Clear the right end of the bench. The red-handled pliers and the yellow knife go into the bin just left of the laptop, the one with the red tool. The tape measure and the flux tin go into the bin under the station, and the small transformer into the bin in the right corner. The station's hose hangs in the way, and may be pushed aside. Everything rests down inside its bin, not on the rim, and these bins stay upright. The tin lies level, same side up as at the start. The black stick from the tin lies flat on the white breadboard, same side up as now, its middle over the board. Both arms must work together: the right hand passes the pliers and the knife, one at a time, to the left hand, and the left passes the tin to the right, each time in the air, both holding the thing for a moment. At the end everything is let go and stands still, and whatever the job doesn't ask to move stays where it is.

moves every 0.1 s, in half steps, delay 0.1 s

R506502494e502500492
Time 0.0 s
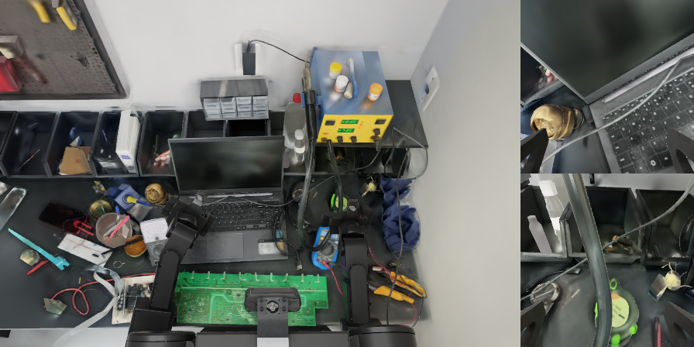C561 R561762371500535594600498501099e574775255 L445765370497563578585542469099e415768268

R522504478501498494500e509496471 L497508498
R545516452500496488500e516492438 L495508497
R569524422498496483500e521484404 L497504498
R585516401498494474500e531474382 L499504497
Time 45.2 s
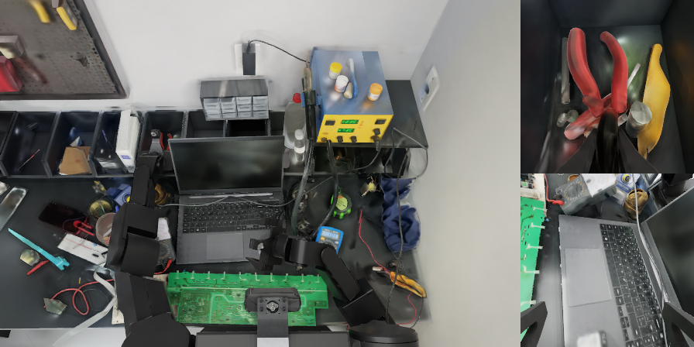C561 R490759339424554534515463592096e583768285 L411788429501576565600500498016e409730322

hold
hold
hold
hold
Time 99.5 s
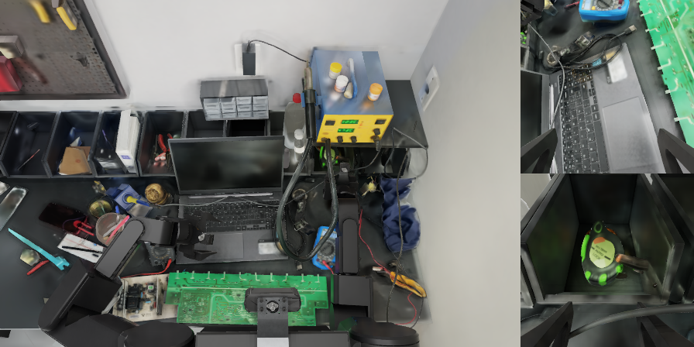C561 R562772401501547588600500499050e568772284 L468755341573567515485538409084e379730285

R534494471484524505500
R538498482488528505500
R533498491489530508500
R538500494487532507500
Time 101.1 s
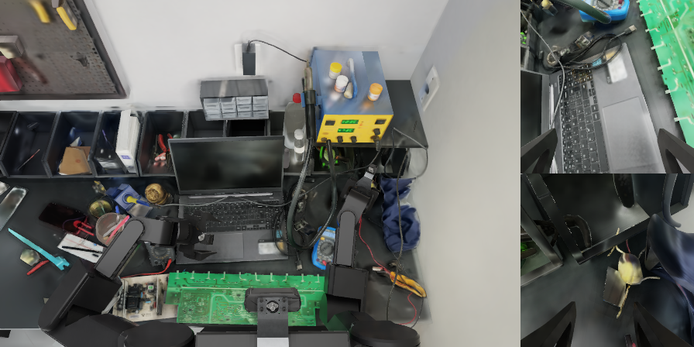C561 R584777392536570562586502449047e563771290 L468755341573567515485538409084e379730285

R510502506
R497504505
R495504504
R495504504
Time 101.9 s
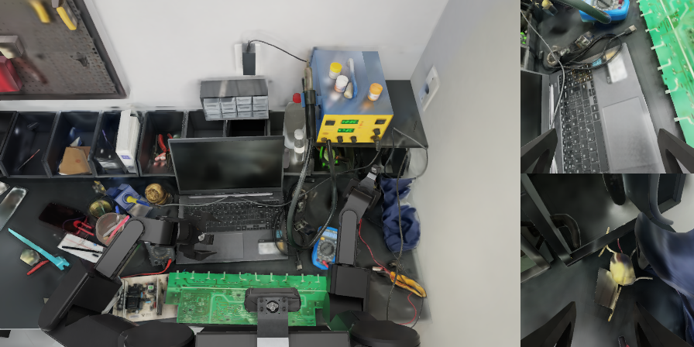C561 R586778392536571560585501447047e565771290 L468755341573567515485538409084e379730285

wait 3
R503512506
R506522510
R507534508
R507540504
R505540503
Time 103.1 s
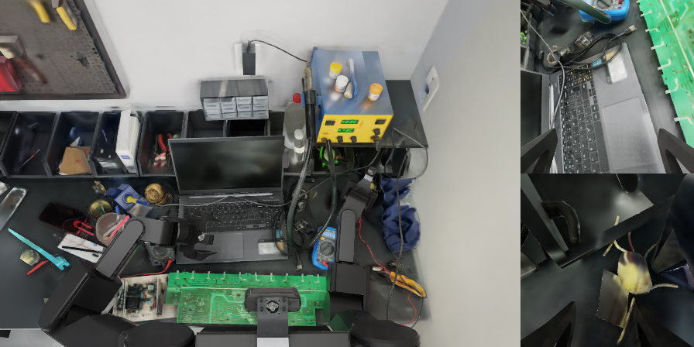C561 R586787395536570561586501449047e565770291 L468755341573567515485538409084e379730285

R505522498e510500499
R509520496
R499520497
R497518496
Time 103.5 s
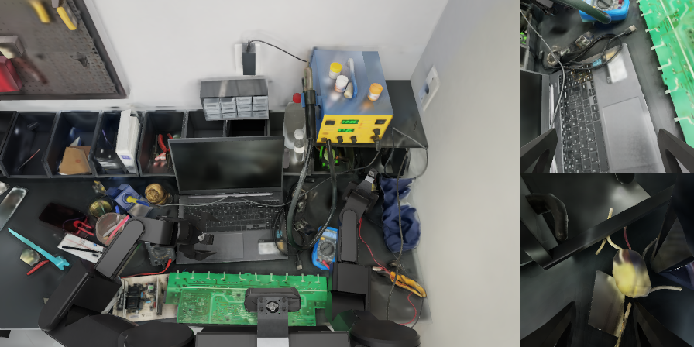C561 R588790395536571561585501448047e566770291 L468755341573567515485538409084e379730285

R497514496
R497510496
R497506496
R497506496
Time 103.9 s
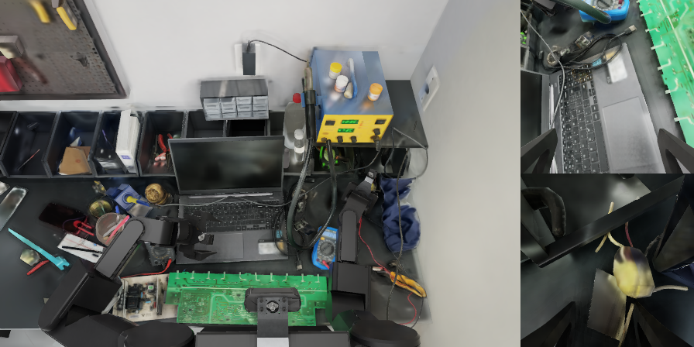C561 R588792396536571561585501448047e566770291 L468755341573567515485538409084e379730285

R497504496
R497506496
R497506496
R498504495
R500504496
hold
R500500500497500501462
R498500499497500501462
R500500500500500500477
R501502498500500500485
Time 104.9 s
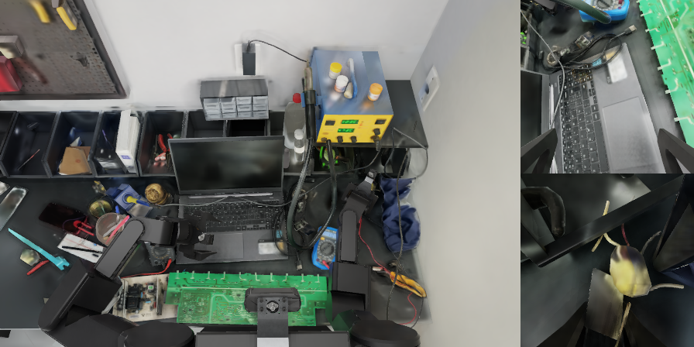C561 R588792395536571560585501448026e566770291 L468755341573567515485538409084e379730285

R500500500500500500485
R500500500500500500485
R488482498
R476466494
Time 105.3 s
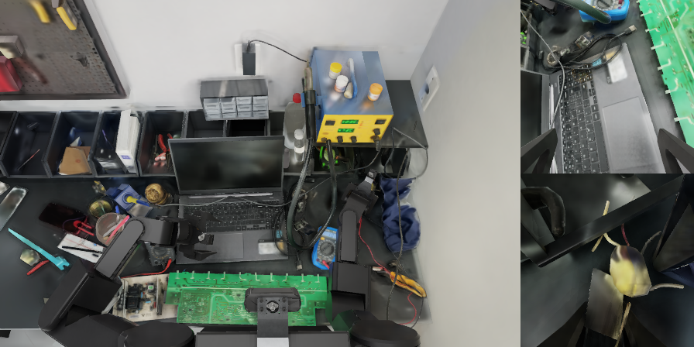C561 R588792395536571560585501448026e566770291 L468755341573567515485538409084e379730285

R465448492
R453430494510496499490
R465412489522490501490
R482404479530486500490
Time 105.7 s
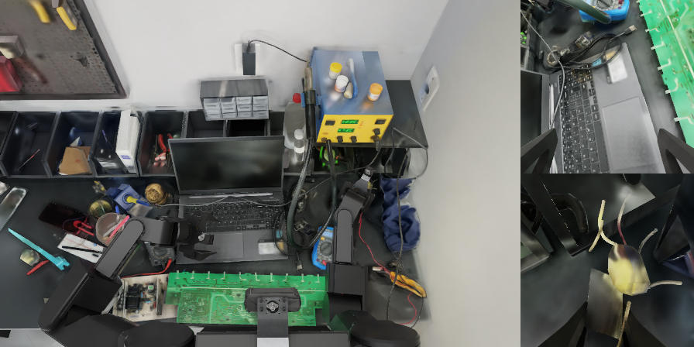C561 R582784393535571561586501449025e565771290 L468755341573567515485538409084e379730285

R498398471534486501490
R507396472536488502490
R515410477531492499490
R513430480524494498490
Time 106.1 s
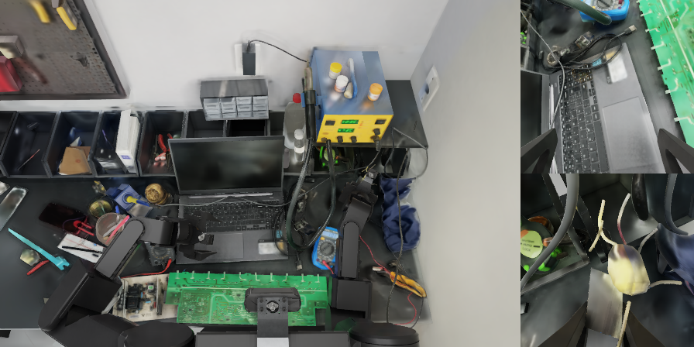C561 R578768389526559576591513460025e566773283 L468755341573567515485538409084e379730285

R512462486513498498490
R512480491
R509488496
R509488496
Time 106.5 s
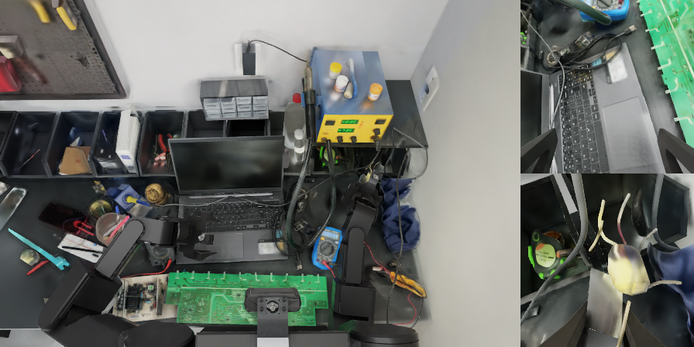C561 R579763388524554581591516463025e568773281 L468755341573567515485538409084e379730285

R509488496
R509488496
R508490498
R505496498
hold
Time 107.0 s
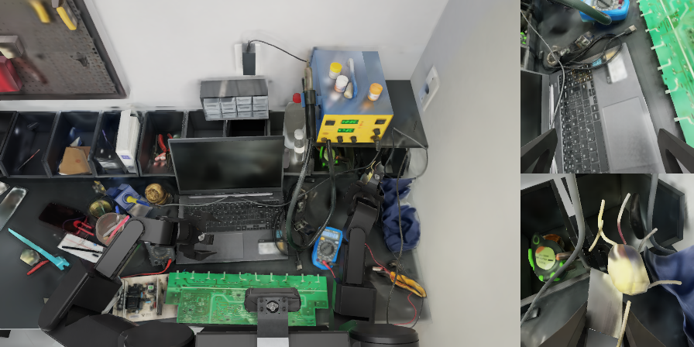C561 R580761387524553581591516462025e568773281 L468755341573567515485538409084e379730285

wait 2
R506492515506506506490
R509484528511514513490
R508484543516518520490
R498478561520516522490
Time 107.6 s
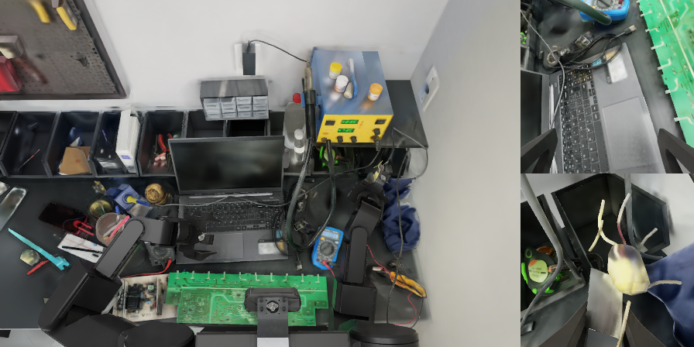C561 R584759389530548582587521456025e567773282 L468755341573567515485538409084e379730285

R498492556517516523490
R507500552516518525490
R509508549516518525490e479486541
R507510552516516525490e487484541
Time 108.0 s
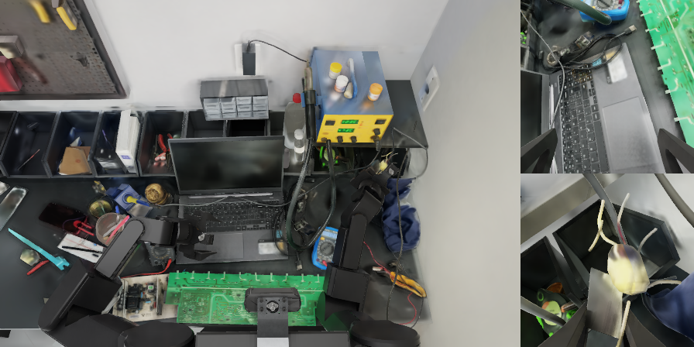C561 R588755398535540585576541449025e560771290 L468755341573567515485538409084e379730285

R508514548513516521490
R510516544511518525490
R497524542507516529490
R493526542504518530490e479476546
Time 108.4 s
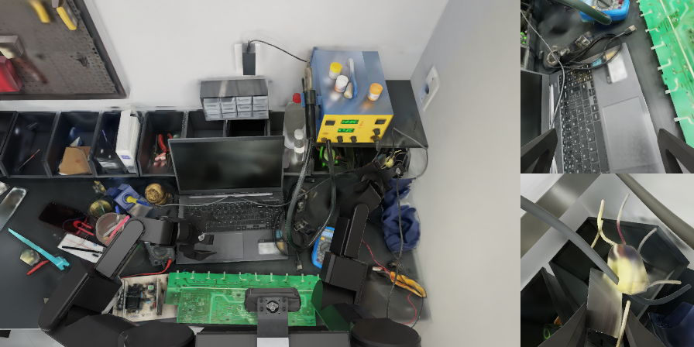C561 R593757405542536583561557445025e557768297 L468755341573567515485538409084e379730285

R493526542504518530490e485474547
R495522541502516524490
R496522539500516530490
R489524540498514533490
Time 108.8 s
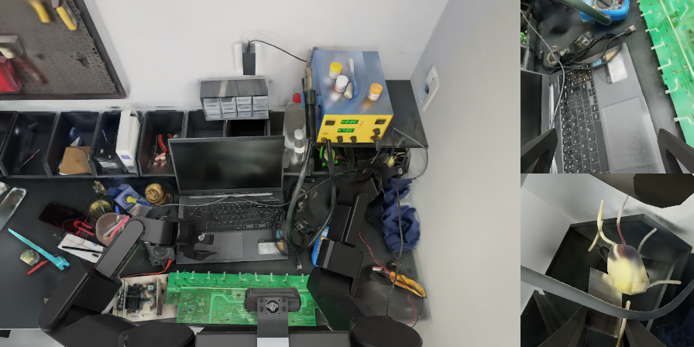C561 R597762410548542577539569439025e554764305 L468755341573567515485538409084e379730285

R487518543496512532490
R489516544493508533490e513458555
R488510546498500529490e526464544
R501500544499494518490
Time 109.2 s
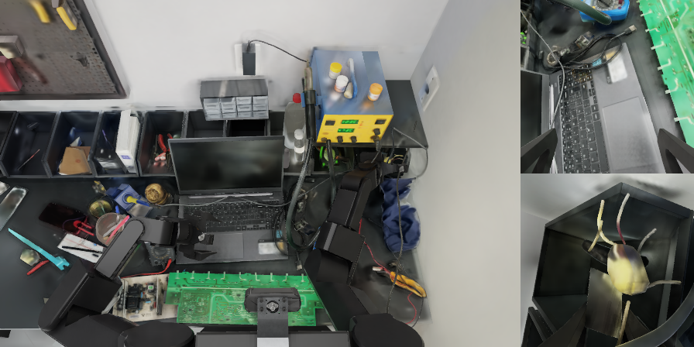C561 R596767416543555572515574434025e553758314 L468755341573567515485538409084e379730285

R509494542505492516490
R504486546512488516490
R502492542513486510490
R504496539514488503490
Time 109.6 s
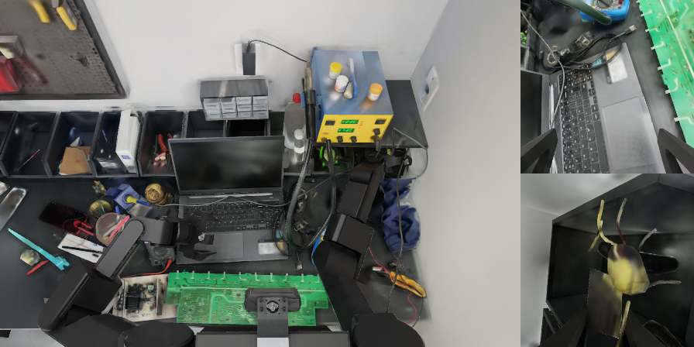C561 R598766423533554577512579440025e558755317 L468755341573567515485538409084e379730285

R501494528508492502490
R496496528506492501490e524492506
R493490533511490497490e525492505
R501494528508490493490
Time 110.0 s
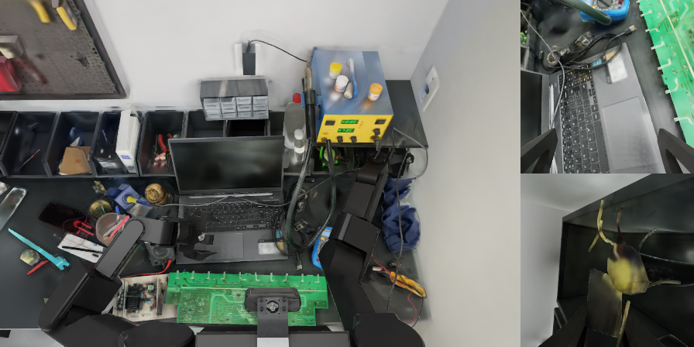C561 R600765427528548583514584447025e561754317 L468755341573567515485538409084e379730285

R493500521505492498490
R488504521503492499490
R489500524505492498490
R494496524508492498490
